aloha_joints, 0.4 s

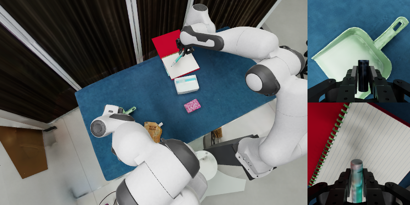R joints -1 44 9 -85 6 124 20, 691 -138 84, -9 18 -98, -89 -46 0, 15. L joints 20 9 -5 -148 -50 162 52, 453 379 77, 26 -18 -95, -56 -83 1, 15. Camera 169 281 1135, 27 -11 -96, -40 -92 0
[0.355, 0.153, -0.079, -2.576, -0.881, 2.832, 0.909, 0.18, -0.010, 0.761, 0.152, -1.484, 0.103, 2.164, 0.347, 0.18]

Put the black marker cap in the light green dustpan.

[0.373, 0.152, -0.084, -2.569, -0.922, 2.821, 0.969, 0.00, -0.040, 0.740, 0.152, -1.523, 0.109, 2.168, 0.309, 0.00]
